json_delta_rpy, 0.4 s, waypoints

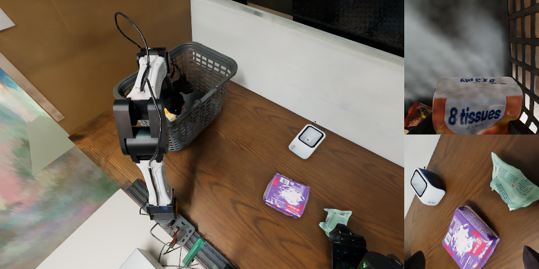R 247 -182 175, 80 9 -60, -44 -59 -68, 74. L 290 470 192, 17 -4 -98, -17 -99 2, 48. Camera -30 69 755, 44 36 -83, 63 -78 0

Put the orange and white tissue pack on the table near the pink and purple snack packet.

{"right": {"position": {"x": -1.6, "y": -46.6, "z": 27.0}, "rotation": {"roll": -8.5, "pitch": -5.3, "yaw": 1.4}, "grip": 0.77}, "left": {"position": {"x": -5.9, "y": -5.3, "z": 72.2}, "rotation": {"roll": 6.8, "pitch": -7.9, "yaw": 2.0}, "grip": 0.42}}
